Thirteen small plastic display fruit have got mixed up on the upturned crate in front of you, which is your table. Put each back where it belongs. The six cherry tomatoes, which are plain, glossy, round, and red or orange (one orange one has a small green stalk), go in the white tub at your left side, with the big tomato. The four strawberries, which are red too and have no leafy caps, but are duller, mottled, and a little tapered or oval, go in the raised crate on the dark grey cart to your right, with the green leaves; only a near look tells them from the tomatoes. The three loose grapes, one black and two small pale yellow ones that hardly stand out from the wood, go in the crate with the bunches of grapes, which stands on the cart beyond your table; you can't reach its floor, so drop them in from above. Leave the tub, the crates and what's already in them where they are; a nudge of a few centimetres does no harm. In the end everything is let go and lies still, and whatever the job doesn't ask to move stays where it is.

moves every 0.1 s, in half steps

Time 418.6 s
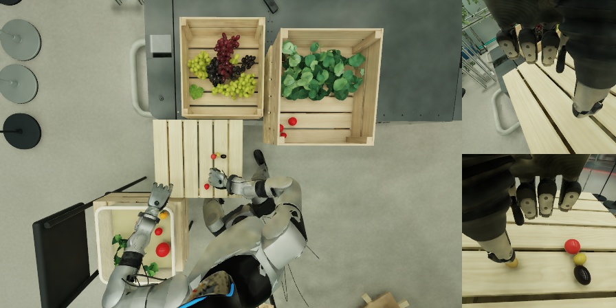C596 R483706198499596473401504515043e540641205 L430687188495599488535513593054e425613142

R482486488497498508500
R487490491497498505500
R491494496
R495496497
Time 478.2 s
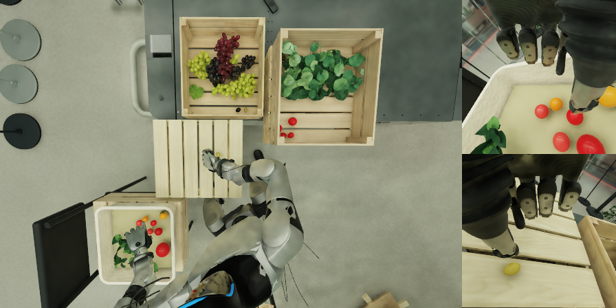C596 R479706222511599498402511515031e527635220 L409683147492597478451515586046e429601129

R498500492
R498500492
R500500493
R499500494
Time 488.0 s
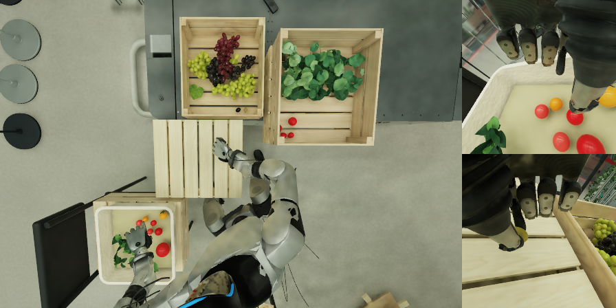C596 R489708235502600496407503537013e534635219 L409683147492597478451515586046e429601129

R530494572509514494490
R532492573509514494490
R532490573510514495490
R533488574510514495490
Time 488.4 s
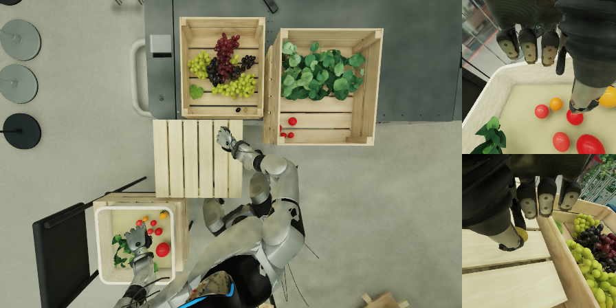C596 R494707247505600502410504544013e534633221 L409683147492597478451515586046e429601129

R533488574510514495490
R533486574512516493490
R536484573512516493490
R538480574512516493490
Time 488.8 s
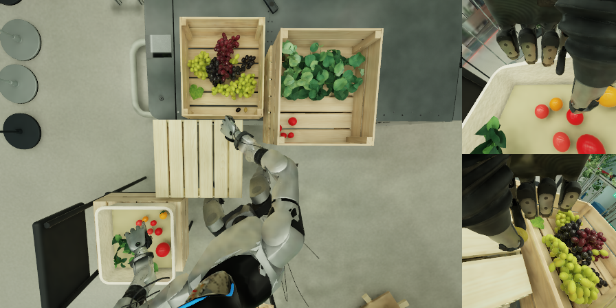C596 R499705258510599508414504550013e534631223 L409683147492597478451515586046e429601129

R541478574512516493490
R541476574514516493490
R541474574514516493490
R539474568514516493490
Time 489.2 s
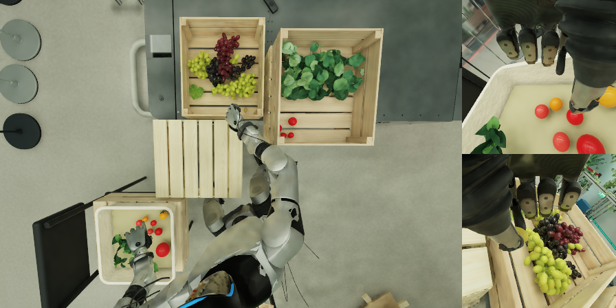C596 R505701270515598515418504557013e533630225 L409683147492597478451515586046e429601129

R536476559512514493490
R531478548510512495490
R525480542509510497490
R521482535507508497490
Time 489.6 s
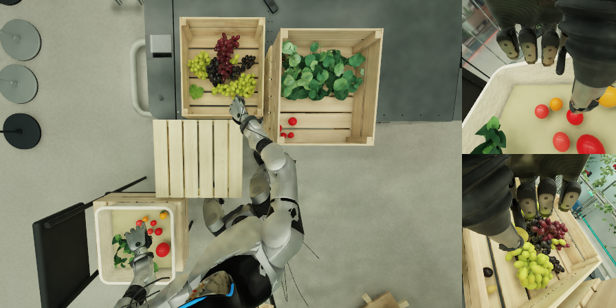C596 R510698277520596519421504561013e531629226 L409683147492597478451515586046e429601129

R518484531506508499490
R515486524506508499490
R517486525506508499490
R514486523506506499490
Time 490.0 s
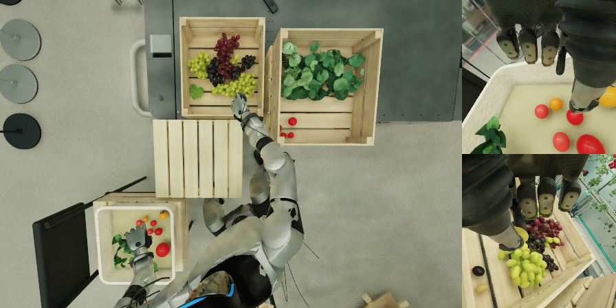C596 R512697280521595521422504563013e531629226 L409683147492597478451515586046e429601129

R514484526506506499490
R511488519504506500490
R510488518504506500490
R507490514
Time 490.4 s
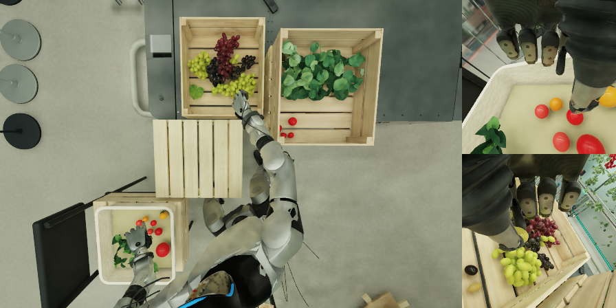C596 R513696282522595522423503564013e530628226 L409683147492597478451515586046e429601129

R506492513503504499520
R505492510502504501520
R505492510502504501513
R506492509
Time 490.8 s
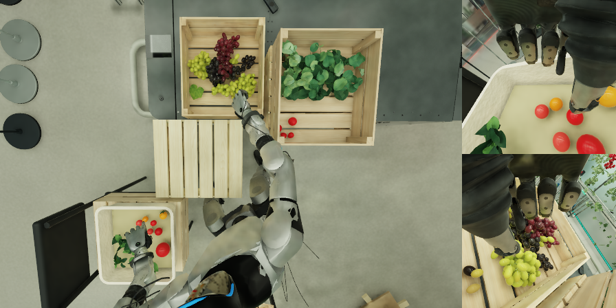C596 R513695282522595522424503564026e530628226 L409683147492597478451515586046e429601129

R508494510
R506494509
R506496506
hold
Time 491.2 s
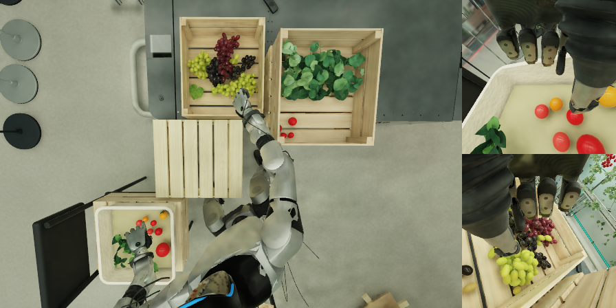C596 R514695283523595522425503566026e530628227 L409683147492597478451515586046e429601129

hold
hold
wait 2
R500476481
R502450463499498502500
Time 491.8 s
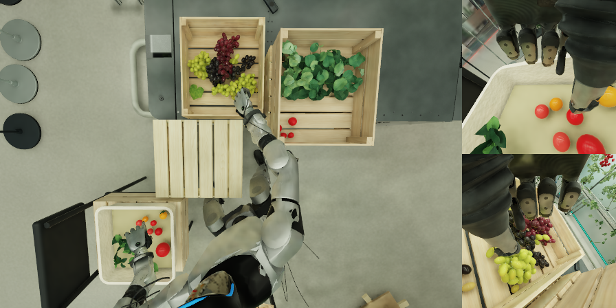C596 R516692283523595522426503567026e534626227 L409683147492597478451515586046e429601129

R497444446
R480458432495492504500
R484464433495494504500
R492460438498494503500
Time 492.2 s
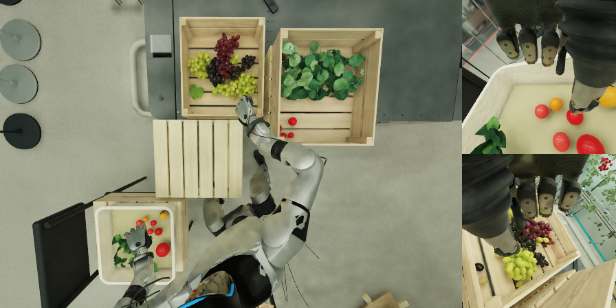C596 R516683273522595521424503565026e546617229 L409683147492597478451515586046e429601129

R491474459
R490488479
R493500493
R498500496
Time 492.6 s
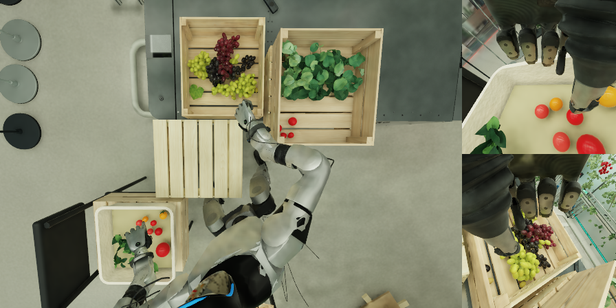C596 R515681270521596521424503564026e548615228 L409683147492597478451515586046e429601129

R498500496
hold
hold
hold
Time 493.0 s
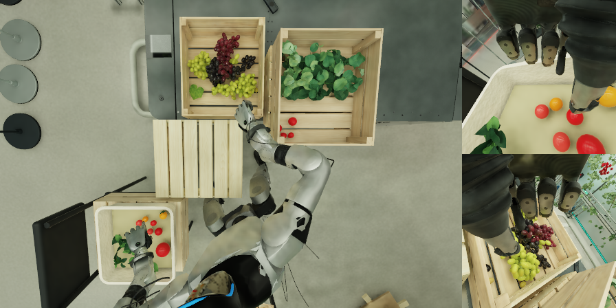C596 R515681269521595521423503564026e548615228 L409683147492597478451515586046e429601129

hold
hold
hold
hold
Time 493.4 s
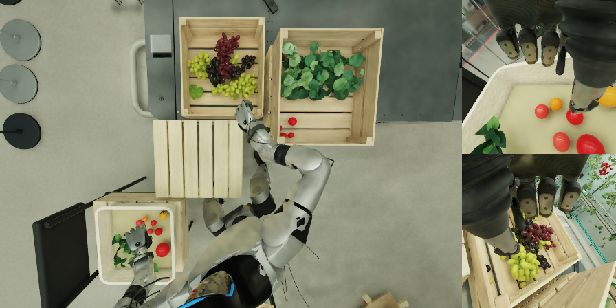C596 R515681269521596521423503564027e548615228 L409683147492597478451515586046e429601129

hold
hold
hold
hold
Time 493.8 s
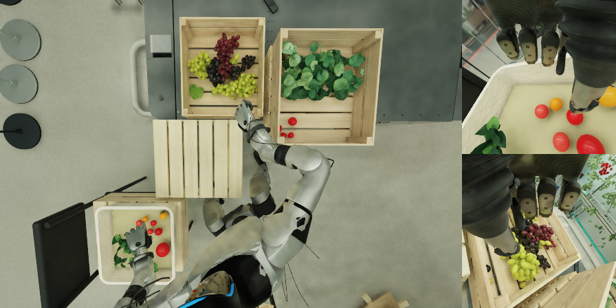C596 R515681269521596521423503564027e548615228 L409683147492597478451515586046e429601129

hold
hold
hold
hold
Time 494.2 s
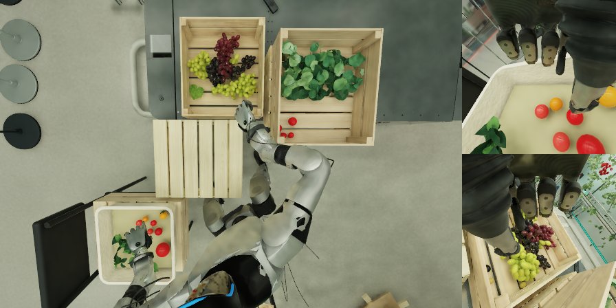C596 R515681269521596521423503564027e548615228 L409683147492597478451515586046e429601129

done
